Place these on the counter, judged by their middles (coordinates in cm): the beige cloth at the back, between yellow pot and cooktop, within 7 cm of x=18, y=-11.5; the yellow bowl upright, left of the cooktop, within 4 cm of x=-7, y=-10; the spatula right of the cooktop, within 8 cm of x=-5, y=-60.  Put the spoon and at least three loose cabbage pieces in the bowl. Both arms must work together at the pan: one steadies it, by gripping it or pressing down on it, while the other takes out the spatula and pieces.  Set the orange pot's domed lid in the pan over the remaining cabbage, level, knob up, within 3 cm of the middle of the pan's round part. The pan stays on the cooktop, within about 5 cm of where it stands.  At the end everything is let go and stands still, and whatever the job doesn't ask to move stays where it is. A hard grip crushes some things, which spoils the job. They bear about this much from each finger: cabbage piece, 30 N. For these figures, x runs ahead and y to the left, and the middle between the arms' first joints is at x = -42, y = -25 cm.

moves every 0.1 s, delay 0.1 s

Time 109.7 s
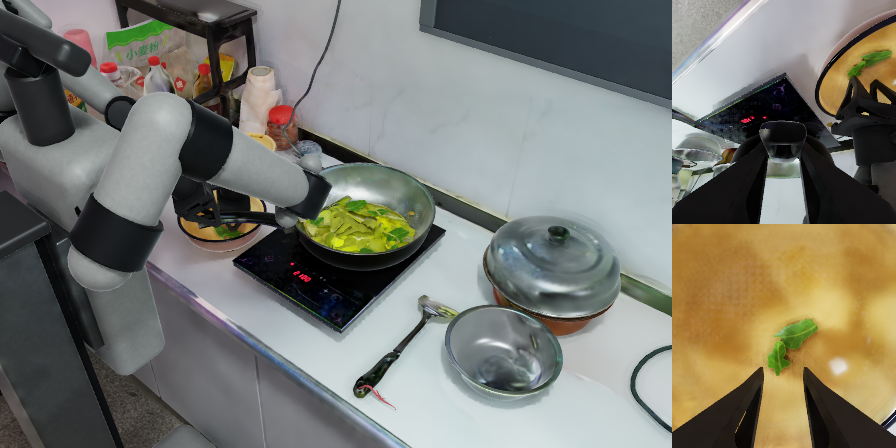C539 R443720520486599509479488597037e489636439 L444691483545588515469500595028e355596504

R523444497499505498508
R526443494498507497508
R536453490496509497510
R545463488496511496506
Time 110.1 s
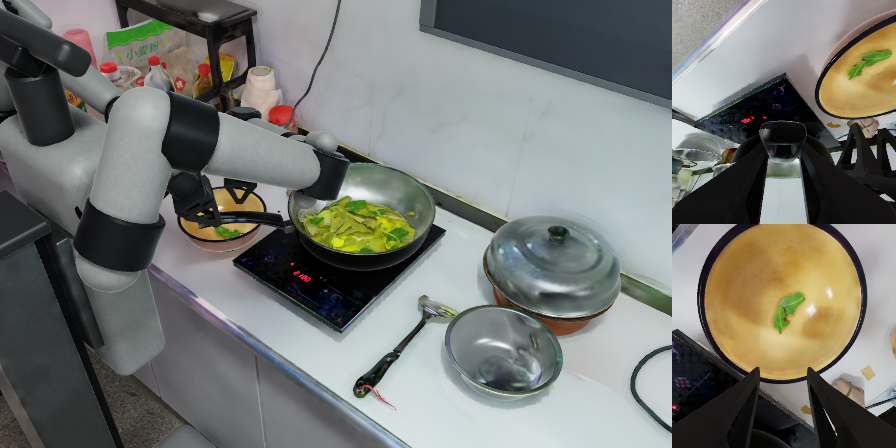C539 R452698519488599509486490598046e495625435 L444691483545588515469500595028e355596504

R558480483494514495500
R564490480494516495500
R560501481494515496500
R555508481495513496500
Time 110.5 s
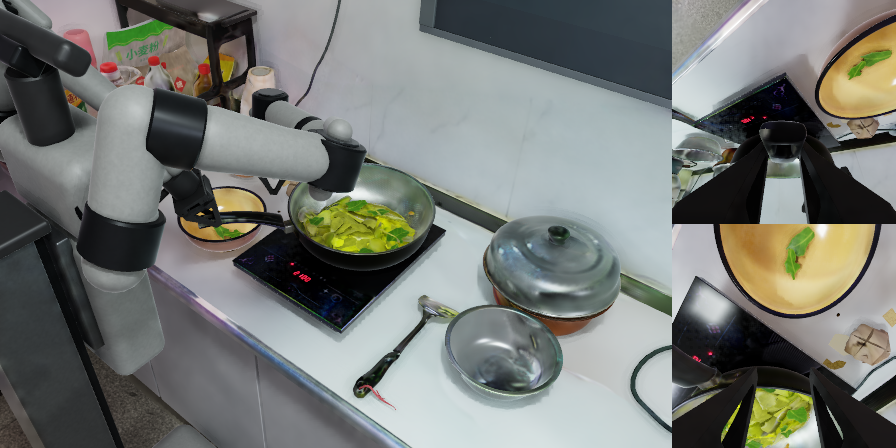C539 R475693512497600503505497600049e500618428 L444691483545588515469500595028e355596504

R543520485496510497500
R533529489497507499500
R521527493498504500500
R511520495
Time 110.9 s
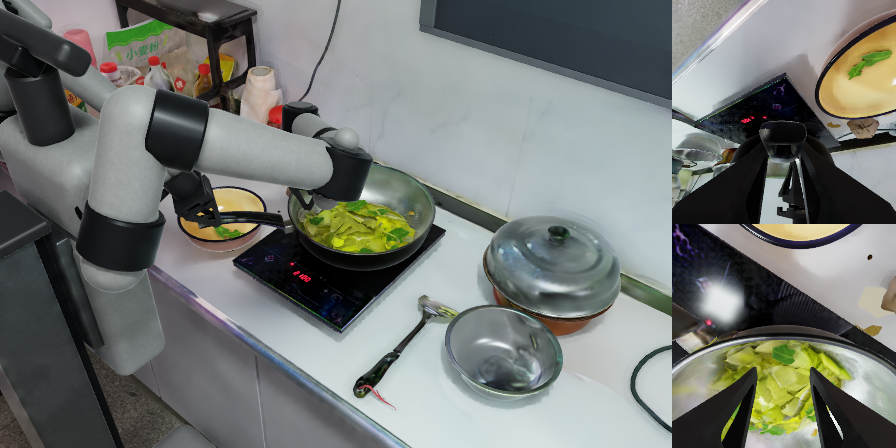C539 R490702508500600498515502599049e502619424 L444691483545588515469500595028e355596504

R505508499
R502503500
hold
hold
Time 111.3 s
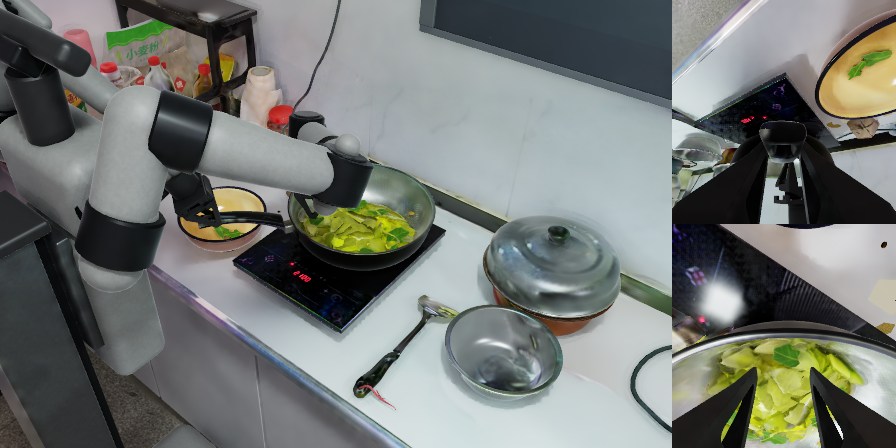C539 R491703508500600499515501599049e502621424 L444691483545588515469500595028e355596504

hold
R501504500
R501507501
R501512502
R499515503
R498515502
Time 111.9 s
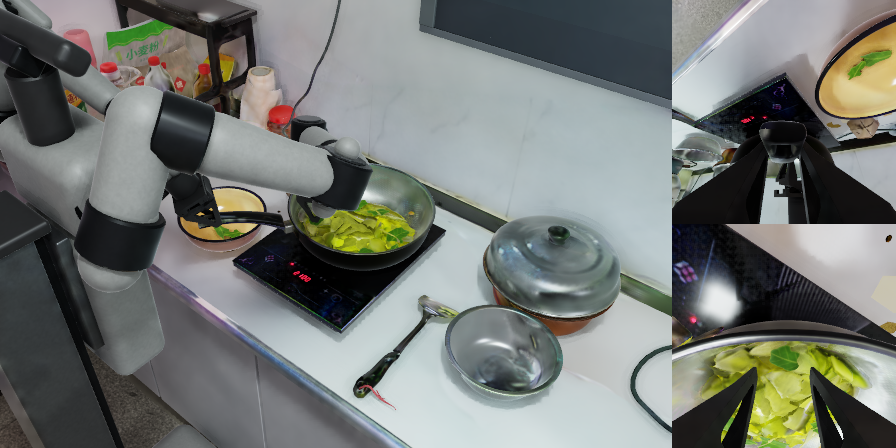C539 R492707508500600499515501599049e501623425 L444691483545588515469500595028e355596504

R498513501
R498509501
R499507500
R499503501500500500495
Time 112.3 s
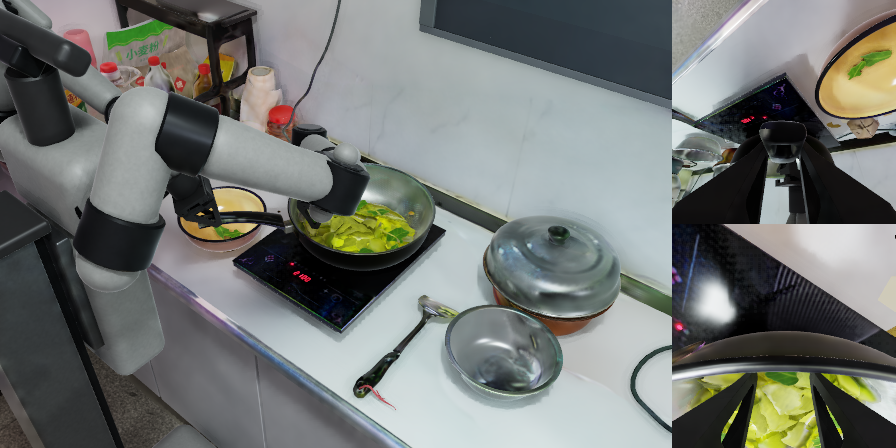C539 R492711508500600499516501599048e501625426 L444691483545588515469500595028e355596504

R499501500500500500495
R499500500500500500495
R499500500500500500495
R499500500500500500495
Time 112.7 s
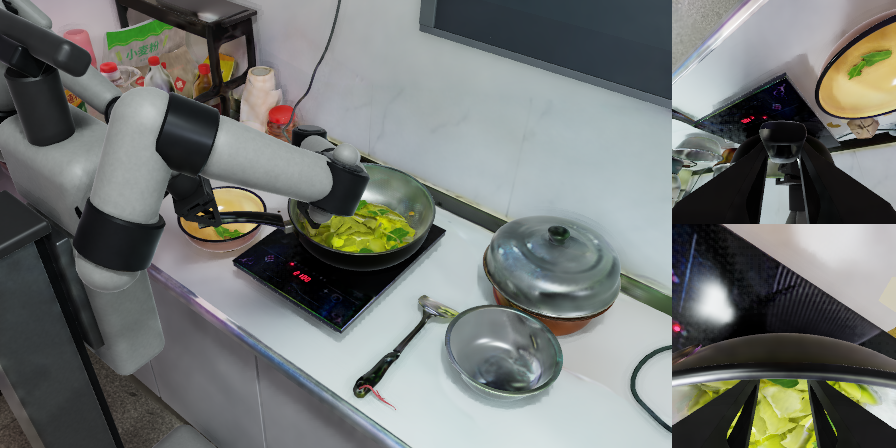C539 R492711509500600499516501599041e501625426 L444691483545588515469500595028e355596504

R499501500500500500495
R499501500500501500495
R499500500500500500495
R499501500500500500495
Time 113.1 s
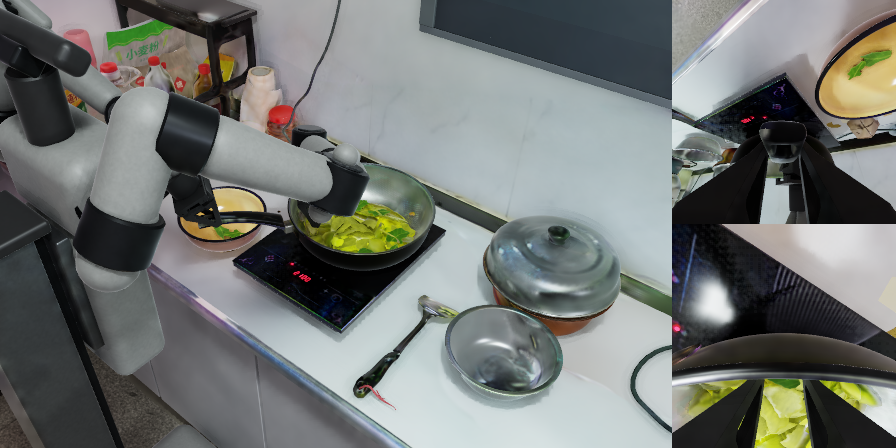C539 R492711509500600499516501599034e501625426 L444691483545588515469500595028e355596504

R500501500500500500495
R499500500500500500495
R499501500500500500495
R500501499500500500495
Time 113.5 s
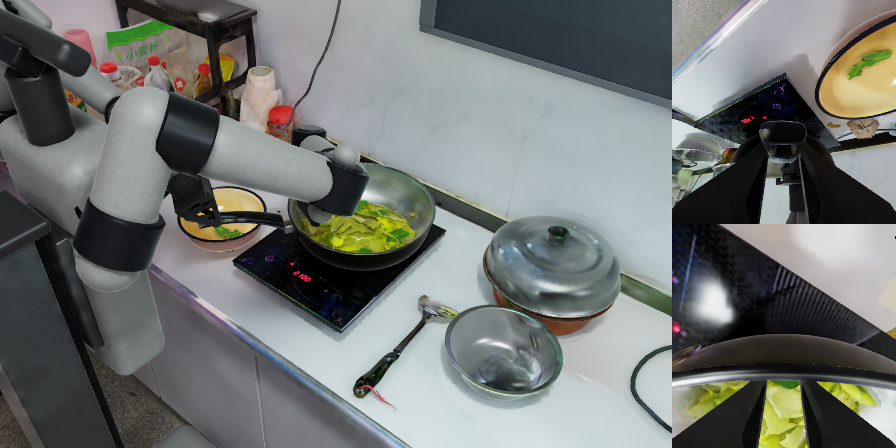C539 R491711509500600499516501599030e501625426 L444691483545588515469500595028e355596504

R500496500500500500495
R500491499500500500508
R495477500
R491465502500500501500
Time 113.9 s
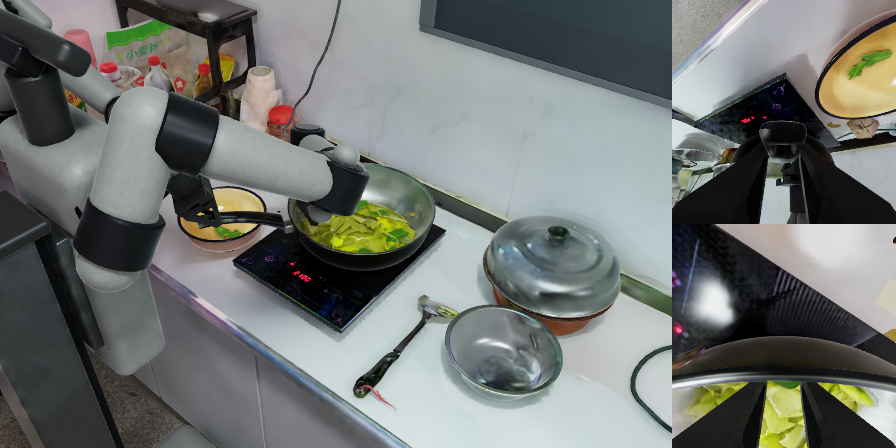C539 R490709509500600500515500599030e501623426 L444691483545588515469500595028e355596504

R479457505500498503500
R468457506501497505500
R455467508502495507500
R448478508502494509500
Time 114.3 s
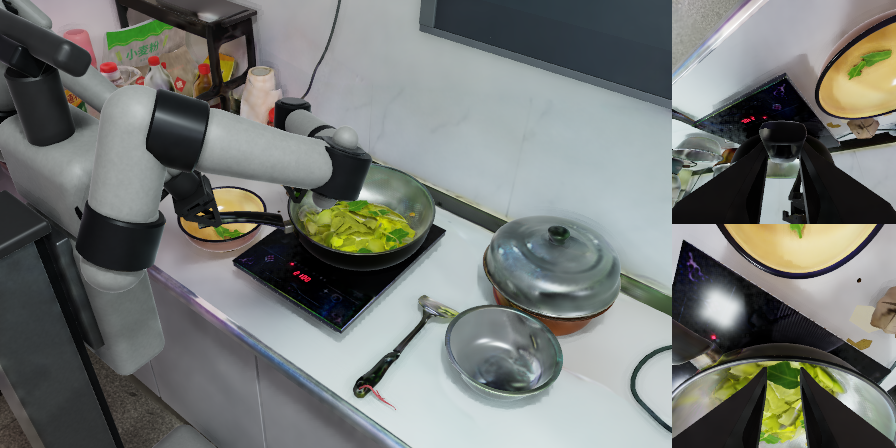C539 R478693511494600502511498599030e501619427 L444691483545588515469500595028e355596504

R439490508501493511500
R436496508501492511500
R443510510502494509500
R450521511502495507500
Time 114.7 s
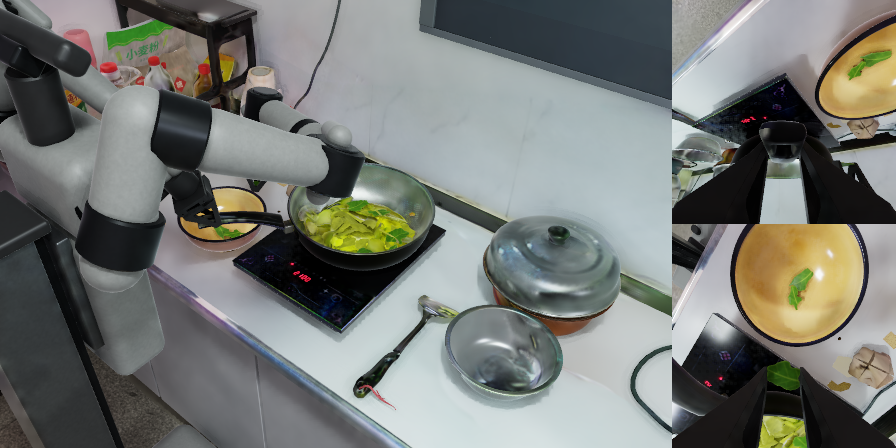C539 R453692515480598503500497600030e498623432 L444691483545588515469500595028e355596504

R463538508500498504500
R473547508
R481546506
R484541504
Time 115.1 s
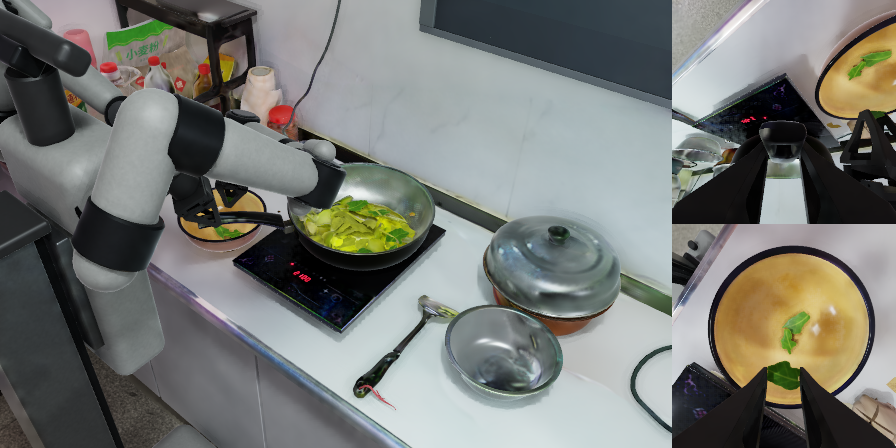C539 R442710517477597503499497600030e491634438 L444691483545588515469500595028e355596504

R489536503
R491535501
R493524501
R495516501
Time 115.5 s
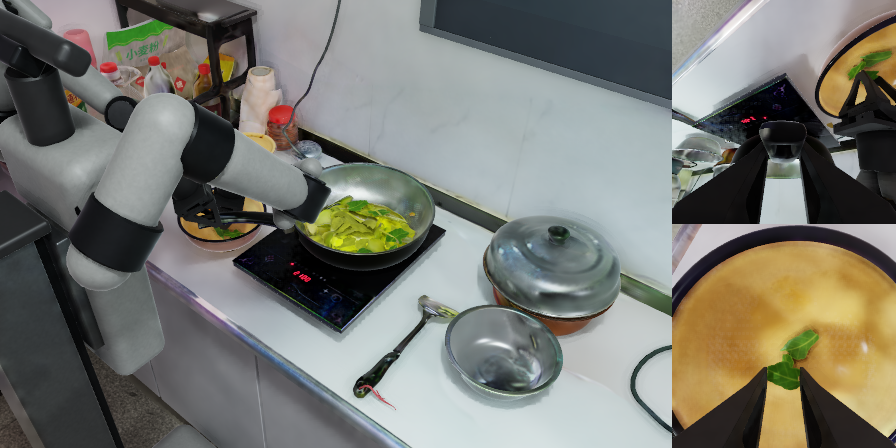C539 R438725517477597502499497600030e486642441 L444691483545588515469500595028e355596504

R498506502501499500514
R499500502500499500513
R500499501500500500507
hold
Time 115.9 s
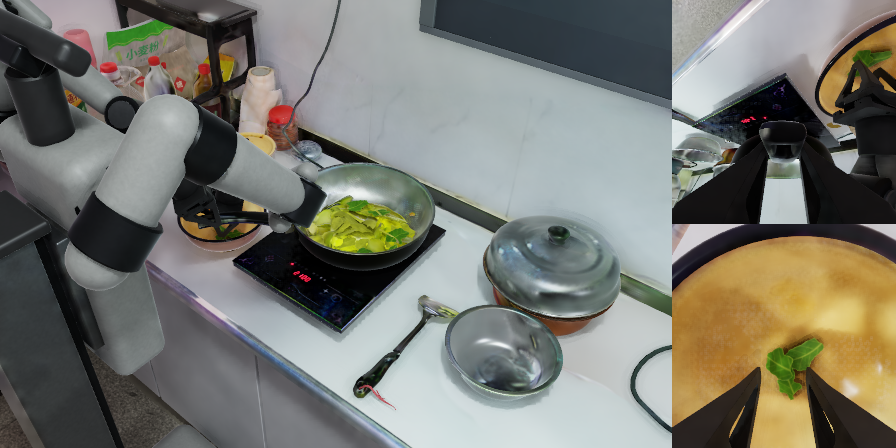C539 R437726518477597503499497600042e485643441 L444691483545588515469500595028e355596504

hold
hold
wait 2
R503491500 L500499500500500500533
R504483500 L500499500500500500533
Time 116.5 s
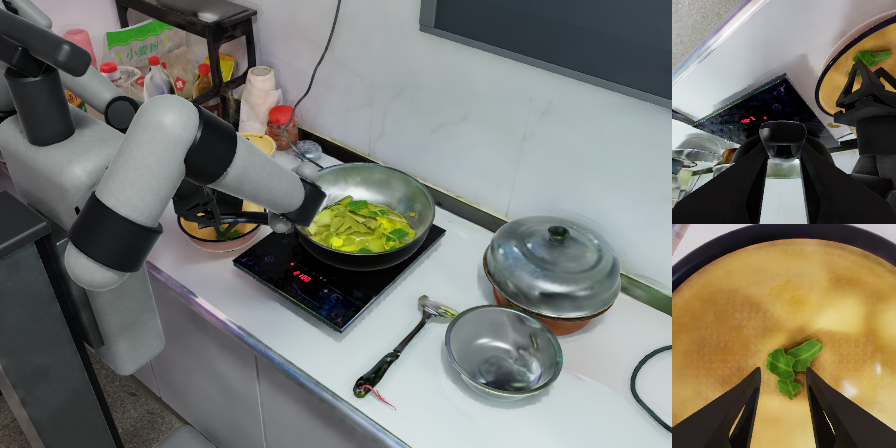C539 R437726518477597503498496600042e486642441 L444691483545588515469500595031e355596504

R511466500500501500500 L500499500500500500528
R517454499500503501500 L500499501500500500508
R528446501503507501516 L500492500e503487495
R534446500504511501516 L501484501e501481491
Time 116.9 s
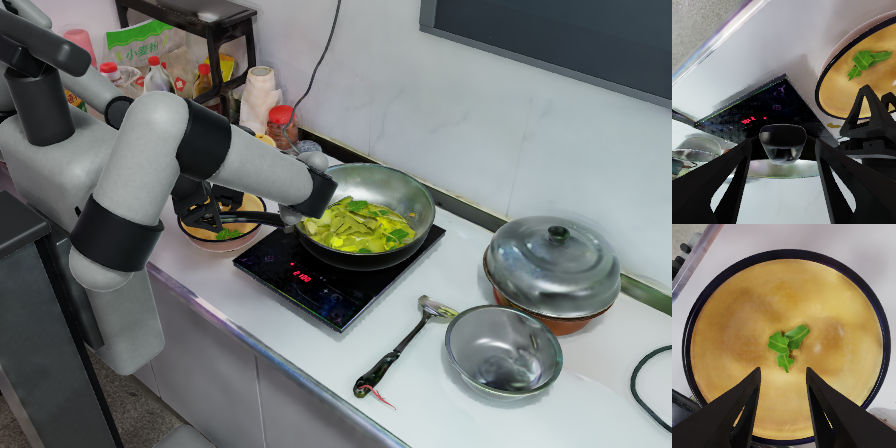C539 R442708519475597507502493600049e492635437 L443691481543589514469501595059e354594502

R544453496505515501519 L498473513501495499500
R550459495506517501512 L491468521501489499500
R561472490507520502508 L477475538501479499500
R568480486508521503500 L467484553501471500500
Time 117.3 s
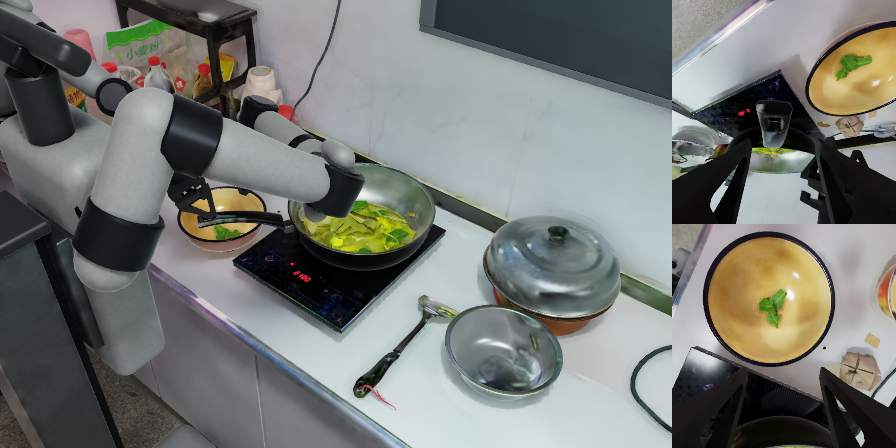C539 R460690518475594522524484596068e501627424 L439681487541589518456502590059e348587495

R573488481508522503500 L459493563501466500500e466489465
R573492478507523503500 L457497564500465500500e473492469
R570493478508524504500 L457504564501467500490
R567493478509525504500 L459509563502469500490
